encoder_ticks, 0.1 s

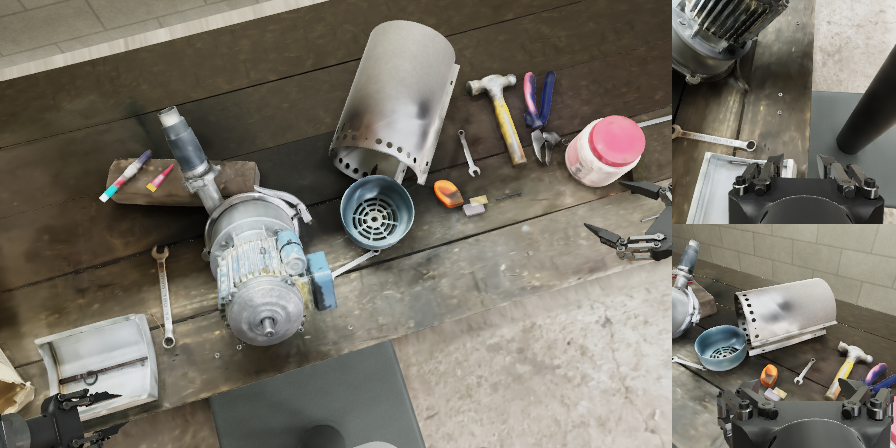R joints 55 -41 -65 96 37 -26 -79, 304 -564 262, 71 40 -59, 51 -86 4, 89. L joints 65 60 -1 -136 -64 -15 31, 226 240 186, 5 -46 -89, -100 -8 -1, 40. Camera 186 -95 1073, 25 -7 -97, -29 -96 0
2675,1581,1307,3138,2465,1757,1149,89,2789,2726,2037,496,1317,1875,2398,40

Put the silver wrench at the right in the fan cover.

2675,1581,1307,3138,2465,1757,1149,89,2768,2730,2056,482,1317,1866,2401,40
